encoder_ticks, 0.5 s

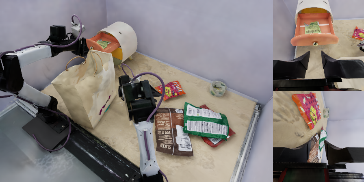R joints 49 128 81 -10 68 -22, 408 -82 75, 83 -46 -32, 16 -34 92, 51. L joints 19 66 48 -6 21 9, 366 373 220, 92 -6 -40, -6 -100 0, 42. Camera -184 -364 819, 56 39 -73, 58 -82 0
2607,3501,2969,1939,2827,1796,51,2264,2804,2593,1984,2283,2147,42

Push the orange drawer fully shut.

2593,3633,3178,1758,2833,1855,50,2203,3001,2726,2052,2217,2116,42
